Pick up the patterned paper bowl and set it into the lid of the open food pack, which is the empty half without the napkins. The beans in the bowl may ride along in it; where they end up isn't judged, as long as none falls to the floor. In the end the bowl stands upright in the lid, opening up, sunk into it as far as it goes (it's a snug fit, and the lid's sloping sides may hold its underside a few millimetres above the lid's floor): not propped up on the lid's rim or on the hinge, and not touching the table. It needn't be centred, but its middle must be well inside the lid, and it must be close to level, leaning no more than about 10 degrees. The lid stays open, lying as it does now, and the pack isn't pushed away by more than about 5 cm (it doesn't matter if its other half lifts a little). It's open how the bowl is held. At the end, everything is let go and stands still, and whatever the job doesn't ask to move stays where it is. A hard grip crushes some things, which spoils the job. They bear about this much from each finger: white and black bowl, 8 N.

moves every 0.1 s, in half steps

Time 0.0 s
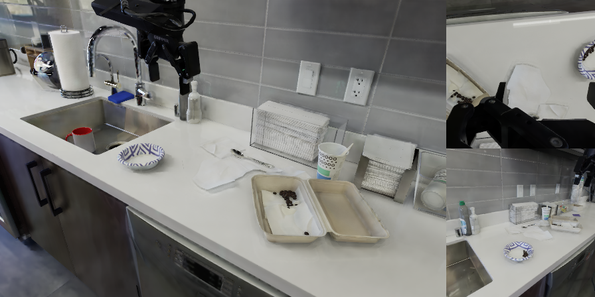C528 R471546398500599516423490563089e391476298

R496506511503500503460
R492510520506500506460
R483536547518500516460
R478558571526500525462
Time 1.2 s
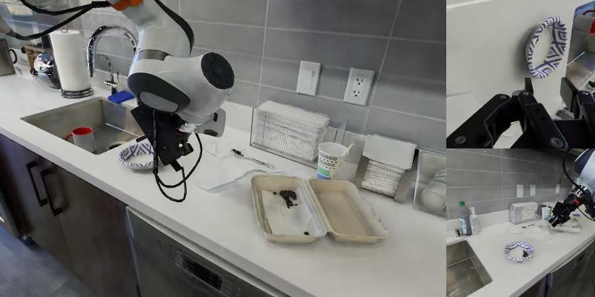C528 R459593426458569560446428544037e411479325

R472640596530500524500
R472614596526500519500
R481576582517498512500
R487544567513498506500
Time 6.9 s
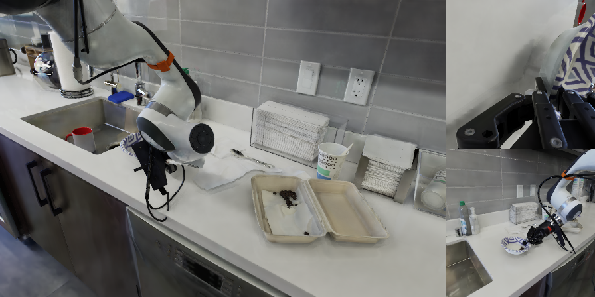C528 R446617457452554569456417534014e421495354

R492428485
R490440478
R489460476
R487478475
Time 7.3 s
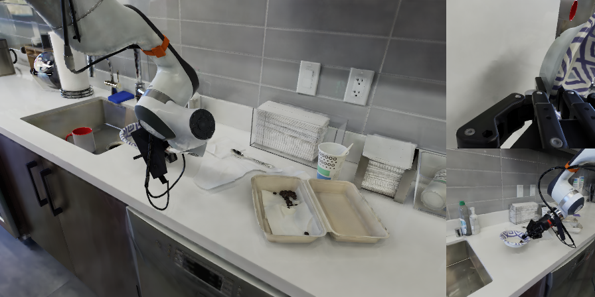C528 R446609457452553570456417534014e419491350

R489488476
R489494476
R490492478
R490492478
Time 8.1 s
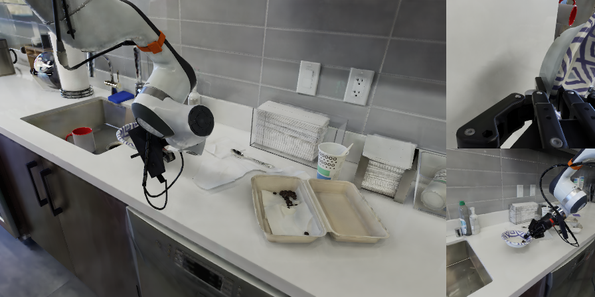C528 R445608455451555568455417534014e418489348

R498500499
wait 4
R509498499
R516494495500502500500
R536488484501508498500
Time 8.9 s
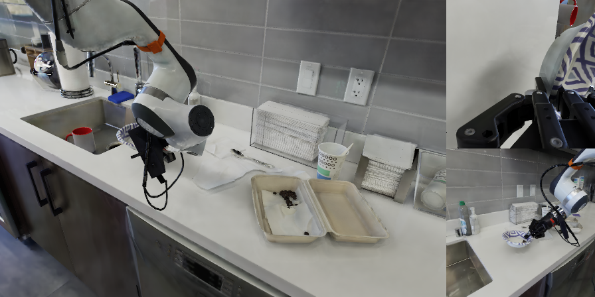C528 R446608454452555568455418535014e418489347

R554480475501512498500
R583472457501520498500
R604470442499526497500
R630470427497532497500
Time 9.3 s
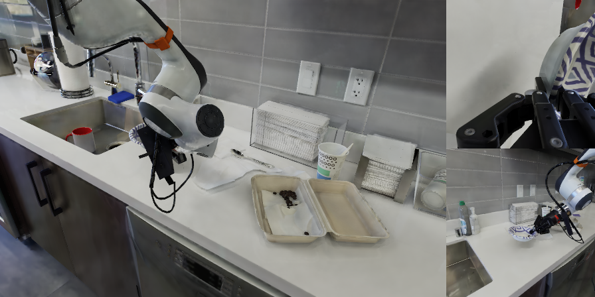C528 R458605448459556572458418540014e419488344

R643472417497534495500
R651474413497536495500
R655478412497538497500
R655484414495538496500
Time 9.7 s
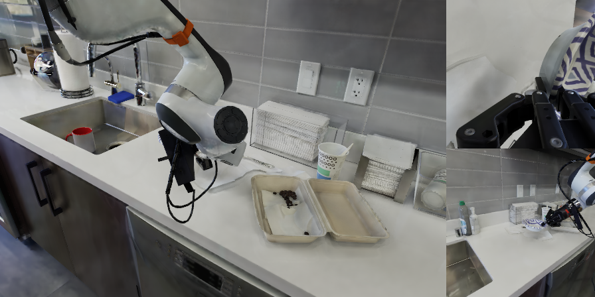C528 R482601435475558578465420548014e421486338

R654488416495538496500
R657490421494538498500
R662490425496538499500
R669494429497538497500
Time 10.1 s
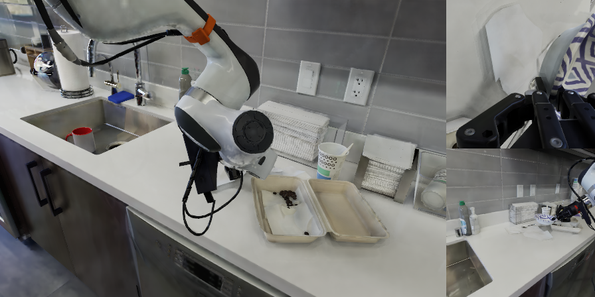C528 R504598421491560580474421556014e424486335

R673502430497538497500
R678510432496540499500
R680516435496540499500
R685518438498542499500
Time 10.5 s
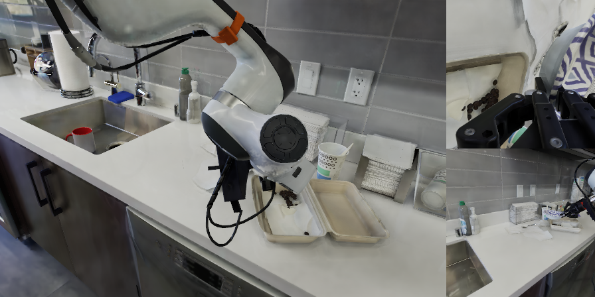C528 R528597408507562578486423562014e430488335

R687520439499542497500
R689524440499542497500
R691528440501542498500
R681532445500540500500
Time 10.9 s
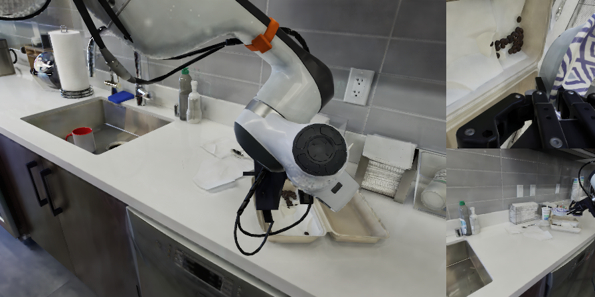C528 R552598397523563574499424565014e438494337

R671534449500538500500
R649536461501532498500
R629538469501526498500
R600534483501520498500
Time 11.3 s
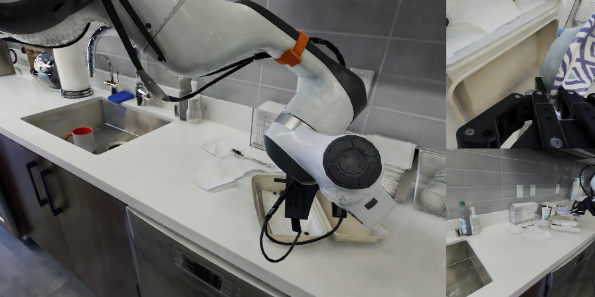C528 R568600389533563570508424565014e445501339

R577532488503516499500
R555524498503510497500
R540518500503508497500
R531514501503506497500
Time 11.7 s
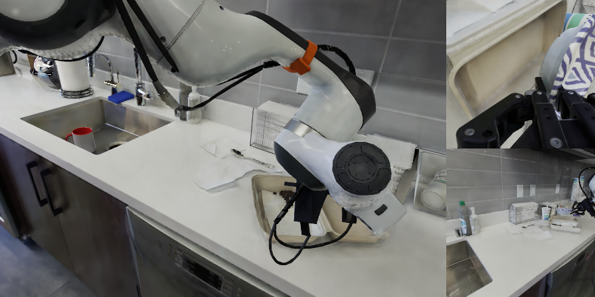C528 R575603388536564568511424565014e449505341

R527512502503504499500
R525512501
R523512501
R519512500
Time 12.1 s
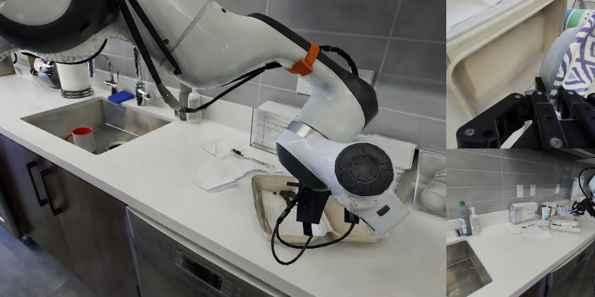C528 R576603388537563568511424564014e449506341

R514510502
R508506502
R503500503
R499496502
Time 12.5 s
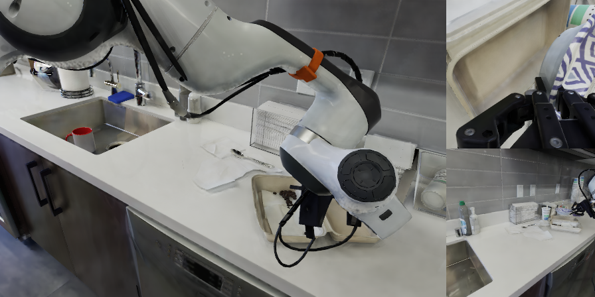C528 R578605388538563568512424564014e451508341

R497496501
R496496501
R496498499
R496498499
R496498499
R496498499
R496498499
R496498499
R494502505
R493506510501502498500
R491522516498504499500
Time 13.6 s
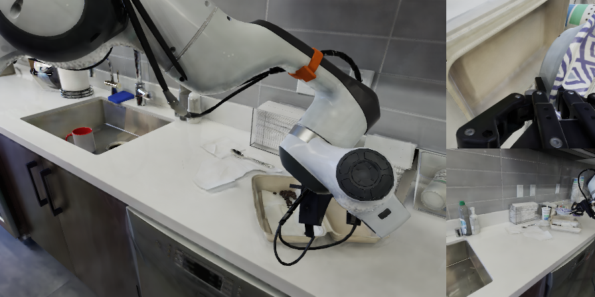C528 R579605389538562568512423563014e451508342

R490536520
R488552517486502506500
R490562512476500511500
R494566506470500516500
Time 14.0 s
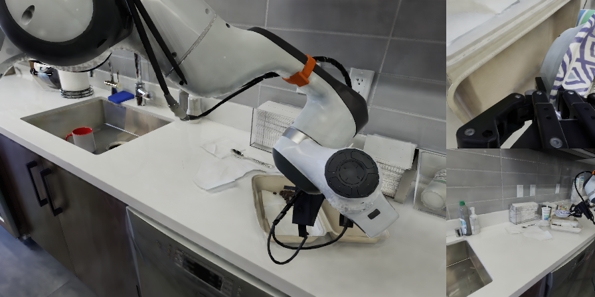C528 R577609391538565566514426565014e451509343

R500562506467500519500
R507552504472500514500
R510544501478500510500
R511536499486502506500
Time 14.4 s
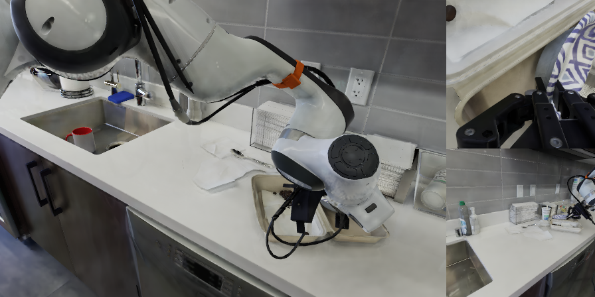C528 R576616392533575558518435574014e452513347

R509530497488502505500
R508522496491500503500
R508516496493500502500
R507512498493500502500
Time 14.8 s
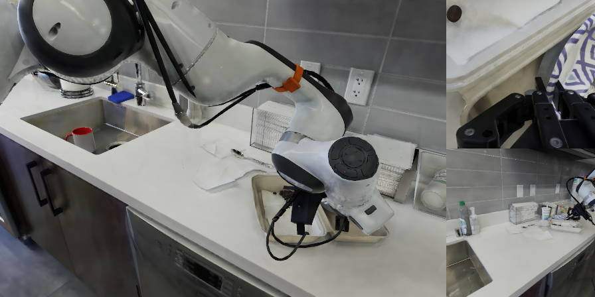C528 R576618392532576557519436575014e452514348

R507512498493500502500
R507512498493500502500
R504512499493500502500
R502510501
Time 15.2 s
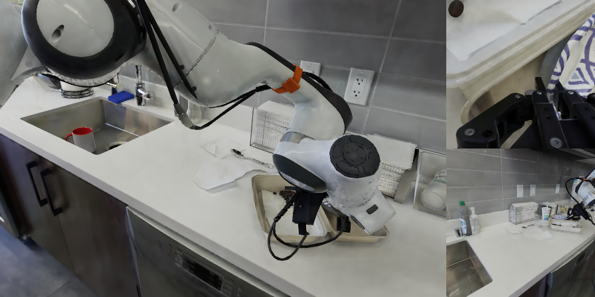C528 R577619392532577555519438576014e452515349

R499506502
hold
hold
hold
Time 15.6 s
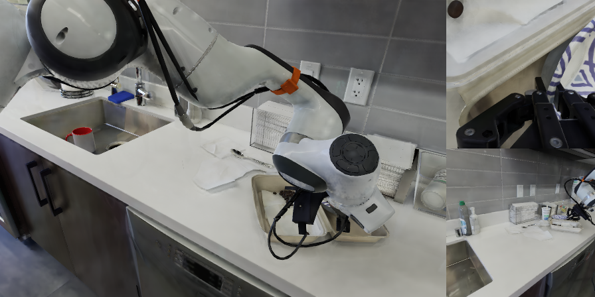C528 R577620392532578554520439577014e452516350

hold
hold
hold
hold
R498498499502500501512
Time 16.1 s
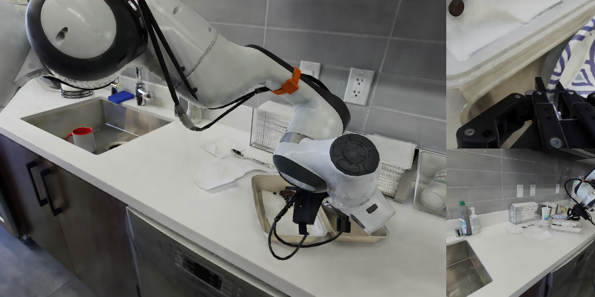C528 R577620392532578554520439577015e452516349

R498498499502500501512
R498498499502500501509
hold
hold
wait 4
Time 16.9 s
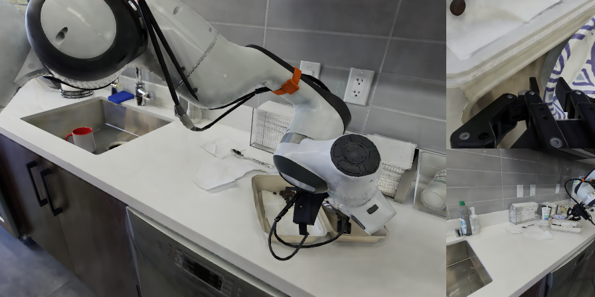C528 R577620392532578554520439577026e452516349

R497498503
R497492497
R497488491
R495476477
R490468465
